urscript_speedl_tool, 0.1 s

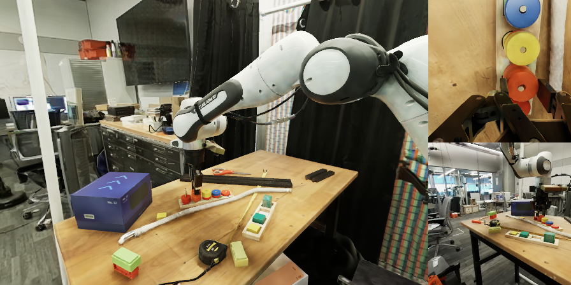R -81 376 736, 0 100 0, 29 0 -96, 36. Camera 432, -1 25 97, 100 3 0

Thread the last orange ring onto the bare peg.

speedl(in_tool([0.000, 0.000, 0.000, 0.00, 0.00, 0.00]), a=5)
rq_move(231)
